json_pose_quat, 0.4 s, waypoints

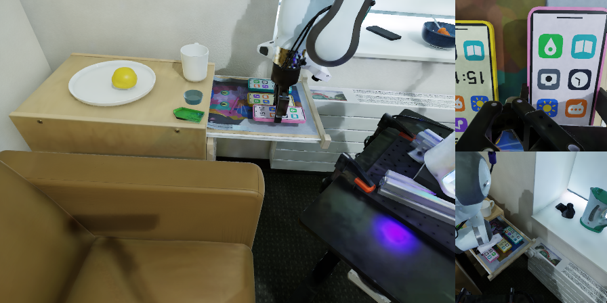R 439 53 1, -4 0 -100, -67 74 2, 73. Camera 99 624 490, 47 -51 -72, -69 -72 6
{"arm": {"position": [0.439, 0.053, 0.001], "rotation": [0.017, 0.357, -0.934, -0.006], "gripper": 0.073}}

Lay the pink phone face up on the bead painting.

{"arm": {"position": [0.445, 0.056, -0.019], "rotation": [0.005, 0.361, -0.932, -0.008], "gripper": 0.033}}
